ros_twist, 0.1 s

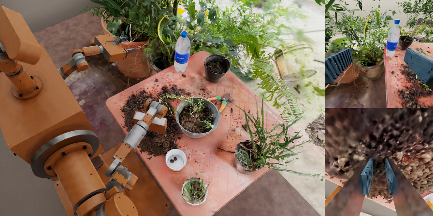R 345 16 21, 0 0 -100, 64 -77 0, 19. L 473 399 282, 94 2 -34, 2 -100 -1, 88. Camera 67 -482 1189, 30 43 -85, 82 -57 0

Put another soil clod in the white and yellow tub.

right_twist: {linear: {x: 0.000, y: 0.000, z: 0.000}, angular: {x: 0.00, y: 0.00, z: 0.00}}
right_gripper: {position: 0.013}
left_twist: {linear: {x: 0.000, y: 0.000, z: 0.000}, angular: {x: 0.00, y: 0.00, z: 0.00}}
left_gripper: {position: 0.088}
